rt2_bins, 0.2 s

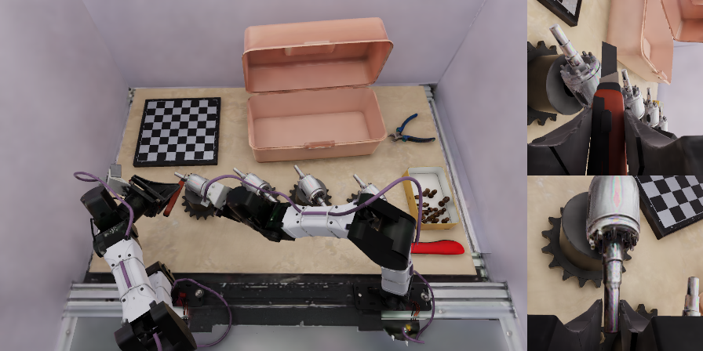R 244 149 96, 55 67 -49, 83 -43 35, 16. L 243 288 167, 85 -39 -36, 17 -45 88, 31. Camera -145 12 977, 47 3 -88, 2 -100 -3

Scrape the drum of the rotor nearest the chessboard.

0 128 128 128 128 128 128 255 128 128 128 127 128 128 255
